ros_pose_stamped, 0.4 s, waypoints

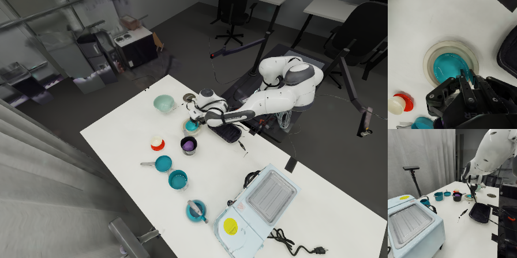R 501 -239 63, 6 -13 -99, -55 83 -14, 17. Camera 970 154 990, -39 -36 -85, -67 74 -1
pose: {position: {x: 0.5015, y: -0.2385, z: 0.0626}, orientation: {x: -0.287, y: 0.955, z: -0.070, w: 0.010}}
gripper: {position: 0.0166}

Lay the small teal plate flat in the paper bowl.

pose: {position: {x: 0.5065, y: -0.2443, z: 0.0469}, orientation: {x: -0.288, y: 0.955, z: -0.070, w: 0.014}}
gripper: {position: 0.0001}
